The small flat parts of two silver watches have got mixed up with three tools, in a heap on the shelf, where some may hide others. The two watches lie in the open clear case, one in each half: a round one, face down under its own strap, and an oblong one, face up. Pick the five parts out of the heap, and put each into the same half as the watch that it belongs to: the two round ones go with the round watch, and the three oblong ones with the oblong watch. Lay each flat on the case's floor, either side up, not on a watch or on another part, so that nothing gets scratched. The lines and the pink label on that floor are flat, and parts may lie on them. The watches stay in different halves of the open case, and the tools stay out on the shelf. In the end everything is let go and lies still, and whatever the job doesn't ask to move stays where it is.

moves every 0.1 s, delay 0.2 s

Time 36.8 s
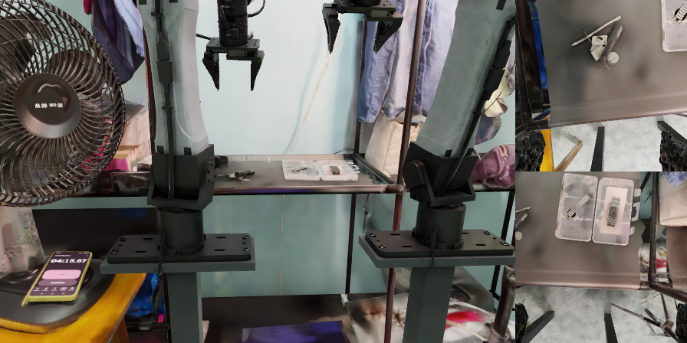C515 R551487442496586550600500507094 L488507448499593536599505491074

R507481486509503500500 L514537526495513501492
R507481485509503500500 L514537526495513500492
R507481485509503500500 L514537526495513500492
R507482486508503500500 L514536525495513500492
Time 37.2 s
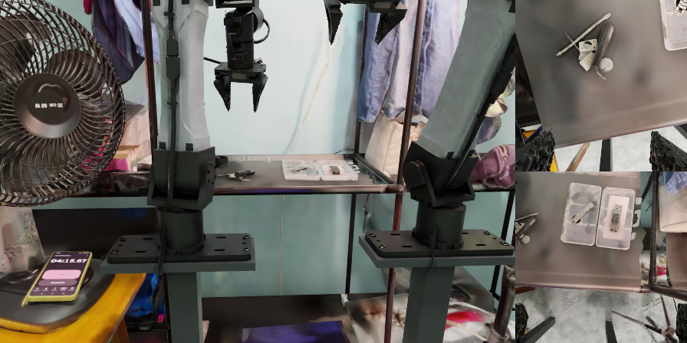C515 R550482438494582556600501509094 L492520457500596528597506478061

R508483486508504500500 L513536526495513500492
R509484486508504500500 L511533529495513500492
R509483486508504500500 L510529531496513499492
R509484486507504499500 L508528530496513499492
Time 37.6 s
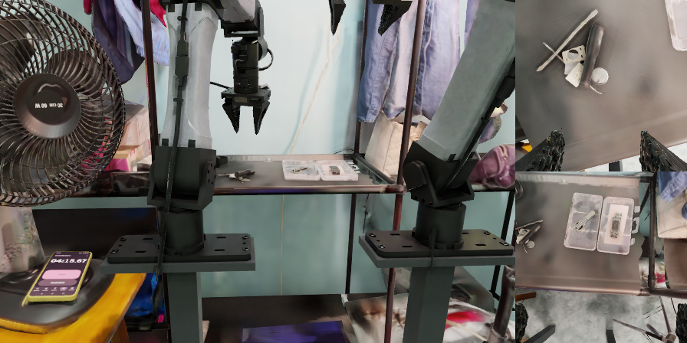C515 R550478435493579561600502509094 L495534463500598518594506467048

R509486487506504499500 L505526525496512499492
R509488489505504499500 L502523522496510499492
R510488490505504500500 L501515516497508499492
R509488491505504500500 L502512514498506499492
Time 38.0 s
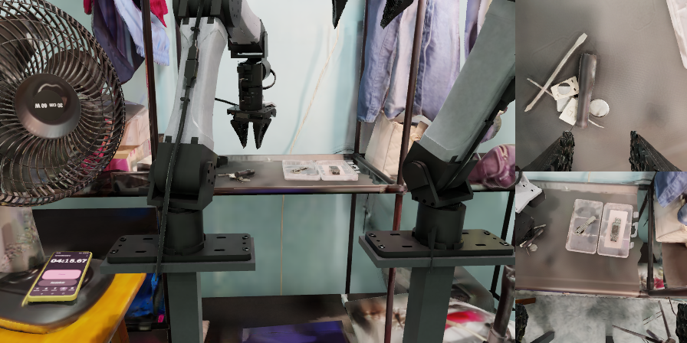C515 R550476432493576565600501510094 L497544471500599512590505457036

R509488491505503500500 L502510511499504498494
R508489492505503500500 L502511510499503498500
R508489493505503500500 L501512509498503498500
R508490493504503500500 L501510509498502498500
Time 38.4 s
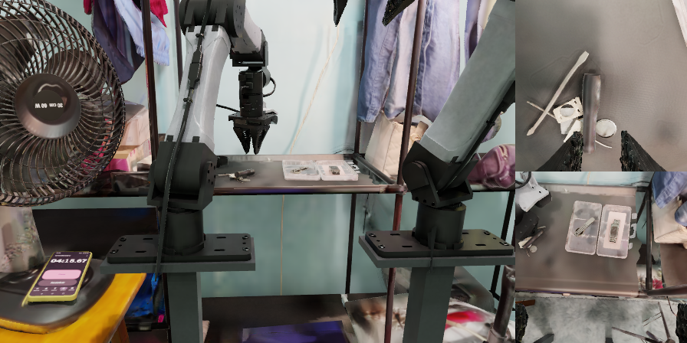C515 R550475431493575566600501509094 L497549475500599511588505452026

R508490494504503500500 L501507508
R508491494504503500500 L500507507
R508491494504503500500 L500507507
R507492495503503500500 L501508507
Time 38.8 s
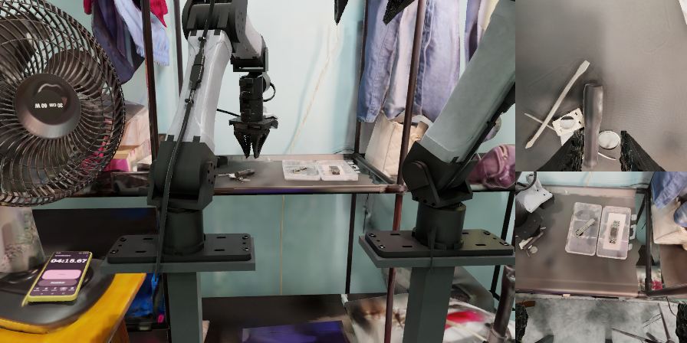C515 R551475430493574567600501509094 L497551476500600509587505451026

R505494496502502500500 L501508507
R502497499 L501505505
L501503505
L501502504
